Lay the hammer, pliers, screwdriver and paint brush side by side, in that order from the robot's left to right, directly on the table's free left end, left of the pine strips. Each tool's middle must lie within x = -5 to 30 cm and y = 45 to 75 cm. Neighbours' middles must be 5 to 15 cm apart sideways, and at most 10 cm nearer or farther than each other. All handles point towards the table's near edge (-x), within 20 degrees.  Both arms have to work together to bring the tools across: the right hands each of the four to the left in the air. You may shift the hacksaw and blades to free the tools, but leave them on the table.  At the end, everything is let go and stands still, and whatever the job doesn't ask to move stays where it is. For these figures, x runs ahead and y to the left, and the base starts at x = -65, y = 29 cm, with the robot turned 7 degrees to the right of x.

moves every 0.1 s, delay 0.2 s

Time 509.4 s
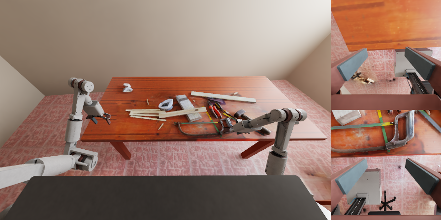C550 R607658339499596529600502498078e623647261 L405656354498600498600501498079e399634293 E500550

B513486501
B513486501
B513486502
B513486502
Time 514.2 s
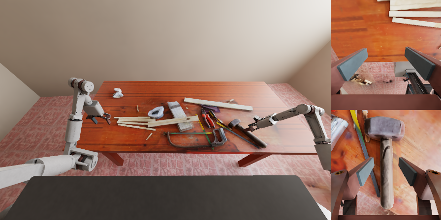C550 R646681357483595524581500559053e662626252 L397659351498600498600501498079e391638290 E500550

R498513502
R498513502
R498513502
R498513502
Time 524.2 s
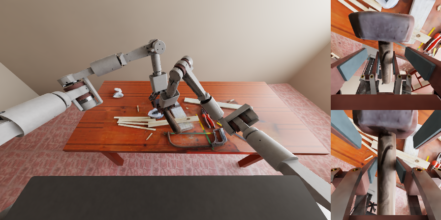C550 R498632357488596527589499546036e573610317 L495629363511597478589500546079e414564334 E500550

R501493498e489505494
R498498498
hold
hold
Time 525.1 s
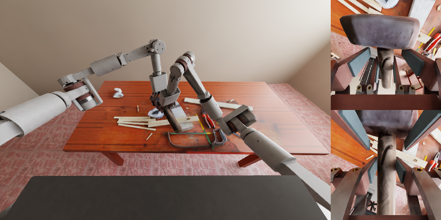C550 R498629356487596527589499546036e570610317 L495629363511597478589500546049e414564334 E500550

L500500500500500500467
L500500500500500500468
L500500500500500500468
hold
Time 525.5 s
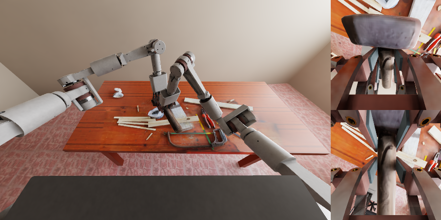C550 R498629357488596527589499546036e570610317 L495629363511597478589501546034e414564334 E500550

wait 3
R500501500500500500514
R500501500500500500514
R500500500500500500512
hold
hold
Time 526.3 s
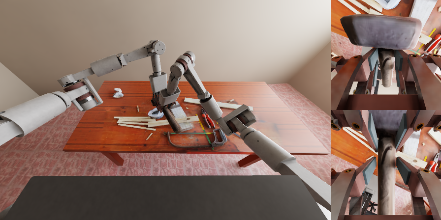C550 R498629357487595527589499546048e570610317 L495629363510597478589501546034e414565334 E500550

hold
hold
R501495498500500500530
R501489497500500500530
R501486497500500501520
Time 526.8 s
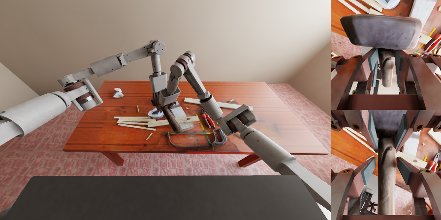C550 R498628357487595527589499546052e570610317 L495629363510597478589501546034e414565334 E500550

R502486496500500500505e489499497
R502487496e487500496
R499487495
R501487496
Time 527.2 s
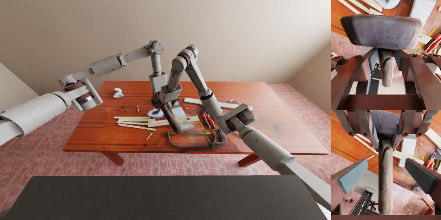C550 R499622355487595527589499546077e567608317 L495629363510597478589501546034e414565334 E500550

R502487497
R501493499
R500498500e495502497
Re496503497
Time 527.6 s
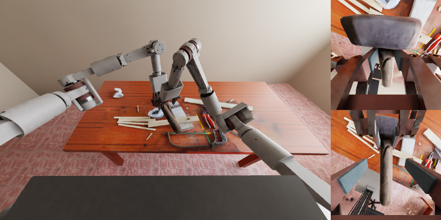C550 R499617354487595527589499546077e565606318 L495629363510597478589501546034e414565334 E500550

hold
hold
hold
hold
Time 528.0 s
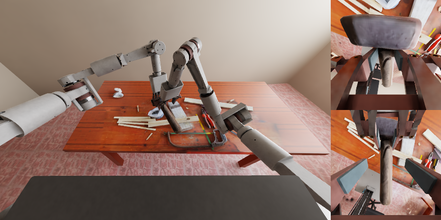C550 R499617354487595527589499546077e564606317 L495629363510597478589501546034e414565334 E500550

hold
L498501502e499501500
L492504507e495503500
L483508514501502498490e488507500
L473512521501503497490e482511500
L464516526501502498490e479513499
L455520529501502498490e475515498
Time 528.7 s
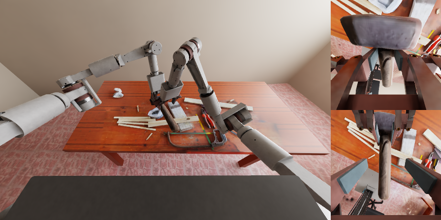C550 R499617354487595527589499546077e564606317 L490631368512597479590498544034e411567334 E500550

L445524531501504497490e470517497
L436527531501504498490e467518495
L427530529501504499490e465519493
L419533526501504499490e462520490
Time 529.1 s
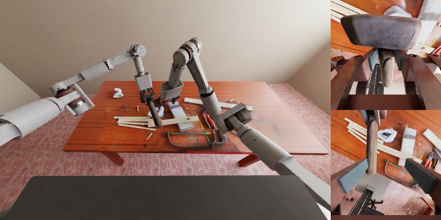C550 R499617354487595527589499546077e564606317 L466642382515597480593493537034e397574333 E500550

L413534521501504499490e460519488
L407535514501505500490e459519486
L403534507501505501490e460517484
L400533501500505502490e461516482
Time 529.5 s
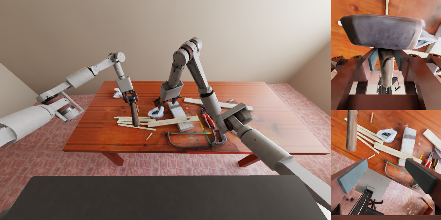C550 R499617354487595527589499546077e564606317 L429656392514597482596491528034e381582328 E500550

L400530494500505502490e463513481
L403528488499505502490e464512480
L406525483499505503490e468509480
L412520478499505503490e469508480
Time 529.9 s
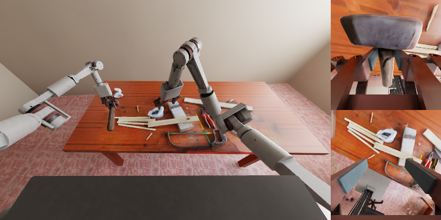C550 R499617354487595527589499546077e564606317 L387669390510598481598493518034e365588320 E500550

L420516476498505503490e473506481
L430513476498505503490e478503484
L439510476498504503490e481503485
L451507479498503502490e485502488
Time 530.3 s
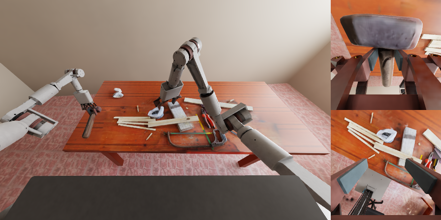C550 R499617354487595527589499546077e564606317 L352676381504598478600498509034e354591312 E500550

L466505485498502501490e490500492
L480502491e494500496
L493501496e497501497
L498500499
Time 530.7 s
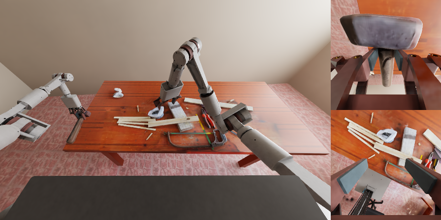C550 R499617354487595527589499546077e564606317 L337678374502597476600499506034e348591308 E500550

hold
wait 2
R504506506499501502500e506507498
R518523522498504506500e521523492
R541547540498507509500e542542482
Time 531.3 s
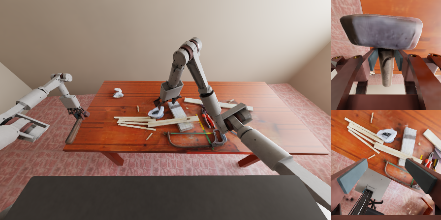C550 R499617354486595527589500546077e566608316 L337678374502597476600499506034e348591308 E500550

R567569550499511509500e558555469
R596587550500514506500e569560454
R621596540502515501500e574557441
R635593525503515496500e572547434
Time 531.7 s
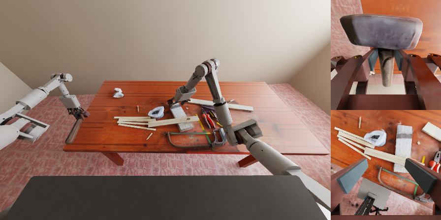C550 R525644375477593530593512533077e587627303 L337678374502597476600499506034e348591308 E500550

R630579508503513493500e563533436
R611560495503509491500e551521445
R571535493502505493500e532511464
R528513495500502498500e512503487
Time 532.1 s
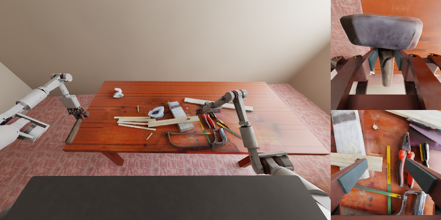C550 R579677381492592539599502517077e611642282 L337678374502597476600499506034e348591308 E500550

R506503498
hold
hold
hold
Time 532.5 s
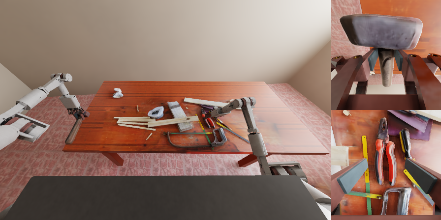C550 R586680380494592539599500515077e617644275 L337678374502597476600500506034e348592308 E500550

R499505501500499499500 L501505500
R497511502500498499500 L501510500
R497513502500497500500 L501512500
R498513502 L500512500
R499513502500499500500 L500512499
R499513502 L501512499500501501490
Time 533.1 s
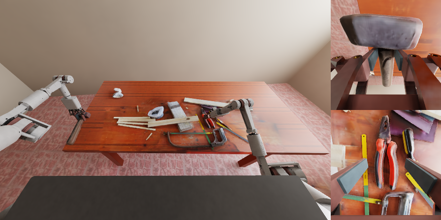C550 R585685382494592540598499518077e617645274 L337682374502597476600499506034e349593309 E500550

R499513501 L500512499
R499513502 L500512500
R499513502 L500511500
R499513502 L501511500
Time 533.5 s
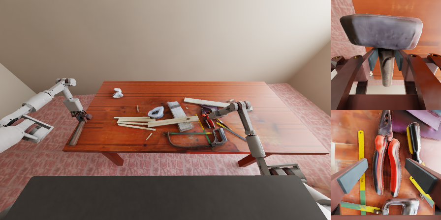C550 R584690383493591540598499519077e617645273 L337688374501597476600500505034e351594309 E500550

R499508501499499500460 L501507500500500500522
R500502500499499500460 L500502500500500500522
R500498501501500500460 L500500500500500500519
R500500500500500500460
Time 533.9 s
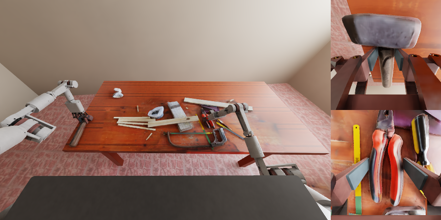C550 R584693383493592539598499520067e616646273 L337690374501597476600500505051e352595310 E500550

R500501500500500500460
R500500500500500500460
hold
R500494500 L500497500
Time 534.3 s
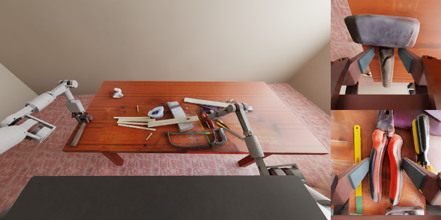C550 R584693383493592539598499520067e616646273 L337690374501597476600500505054e352595310 E500550

R500488500 L500493500
R500486500 L500491500
R500486501 L500491500
R500486501 L500491500
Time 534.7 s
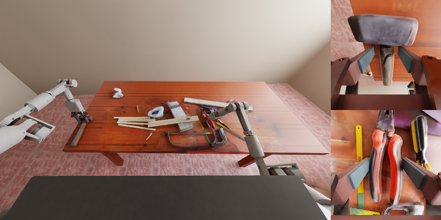C550 R584690383493592538598499520067e616645274 L337687374500597476600501505054e351594309 E500550

R500486501 L500491500
R500485500 L499491500500498500525
R500485501 L500491501500497500525
R500486501 L500491501500493500516
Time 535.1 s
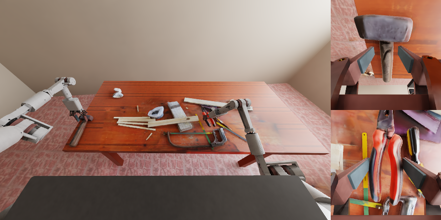C550 R583685383493592538598499520067e616644276 L337684374501597476600501505058e350593309 E500550

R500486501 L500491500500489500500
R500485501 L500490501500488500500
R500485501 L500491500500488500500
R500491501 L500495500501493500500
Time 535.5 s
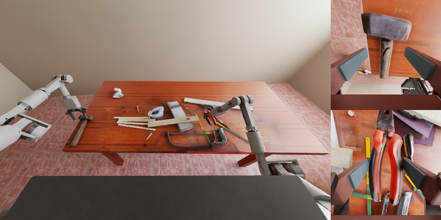C550 R583678383493592538598499520067e616643278 L337679374504597476598501520078e349592308 E500550

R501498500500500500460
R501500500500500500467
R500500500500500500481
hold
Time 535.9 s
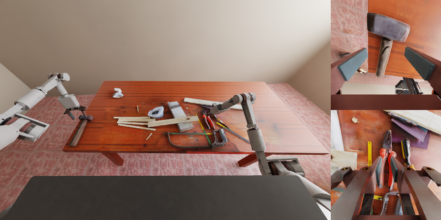C550 R583676384493592539598499520003e617642280 L337678375506597478597500526078e348592308 E500550

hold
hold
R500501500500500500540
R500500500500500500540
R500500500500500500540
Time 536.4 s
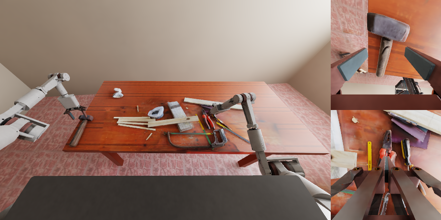C550 R583676384493592539598499520008e617642280 L337678375506597477597501526078e348592308 E500550

R500500500500500500540
R500500500500500500537
R500500500500500500524
R500500500500500500510
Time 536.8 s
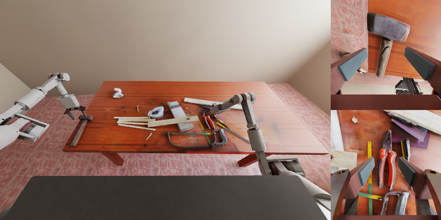C550 R583676384493592539598499520068e617642280 L337678375506597477597500526078e348592308 E500550

hold
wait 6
R500506499500501500500
R500511499
R501512499500502500500
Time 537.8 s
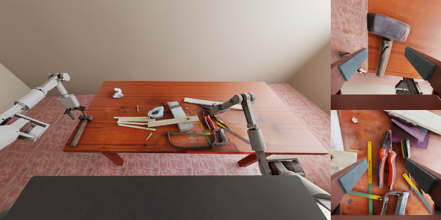C550 R583676383493592539598499520077e617643279 L337678375506597478597500526078e348592308 E500550

R501512498
R500512498500502500500
R500513499
R500513498500501500500
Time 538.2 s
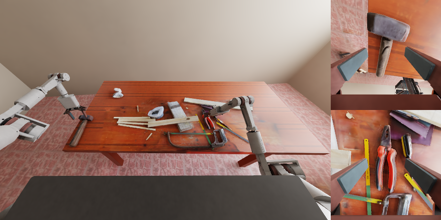C550 R584681383494592540599499517077e617644277 L337678375506597477597500526078e348592308 E500550

R501512498500502500500
R500512499
R500513499
R501513499
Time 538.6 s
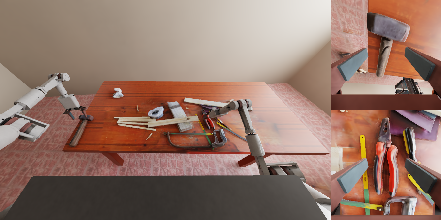C550 R584686383495591540599499514077e616645274 L337678375506597477597500526078e348592308 E500550

R501513499
R500512499
R500512500
R500508500500500500460
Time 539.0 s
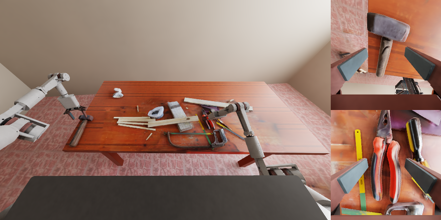C550 R585692383495591540599499514077e616646272 L337678375506597477597500526078e348592308 E500550

R500502499500500500460
R500500499500500500460
R500501500500500500460
R500501500500500500460
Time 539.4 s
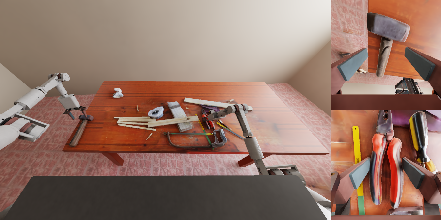C550 R584693383495591540599500514065e616646271 L337678375506597477597500526078e348592308 E500550

R501500500500500499460
R501494500
R500489500
R500487500
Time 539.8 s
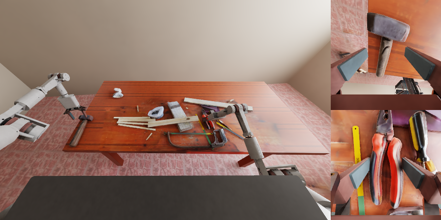C550 R584693382495592540599499514065e616646272 L337678375506597477597500526078e348592308 E500550

R500485501
R500485501
R500486501
R500486501
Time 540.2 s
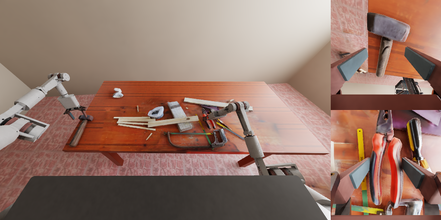C550 R584688382496592539599499515065e615646273 L337678375506597477597500526078e348592308 E500550

R500485501
R500485501
R500486501
R500486501
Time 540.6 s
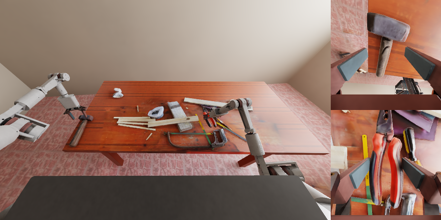C550 R584682382495592539599499515065e616644276 L337678375506597477597500526078e348592308 E500550

R500485501
R500491501
R500497501
hold
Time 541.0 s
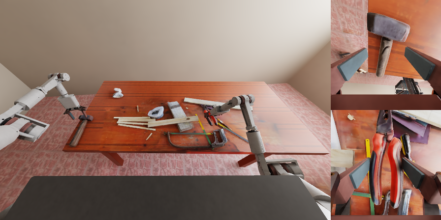C550 R584677382495592539599499515065e616643278 L337678375506597477597500526078e348592308 E500550

hold
R491497502500500501490e498499504
R466487504501498503490e494495513
R436475505502494505490e488490524
R411466502503491506490e483485534
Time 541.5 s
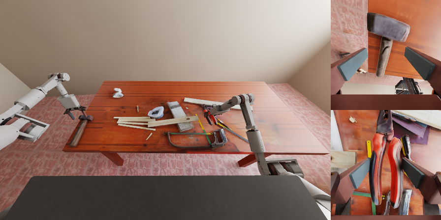C550 R578674382494592540599501515065e614642282 L337678375506597477597500526078e348592308 E500550

R397460494502489506490e479479541
R394460482501488504490e477472546
R400463473501488501490e476467546
R414471464501488498490e476464544
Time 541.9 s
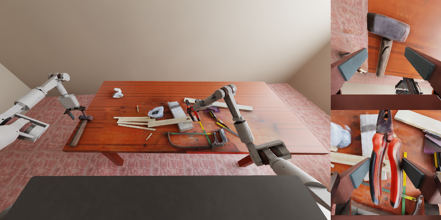C550 R536659379479589540595509529065e607633297 L337678375506597478597500526078e348592308 E500550

R430479460501490496490e478461540
R450489462500492493490e480462535
R467494469500494493490e482465529
R481498478501496494490e488474520
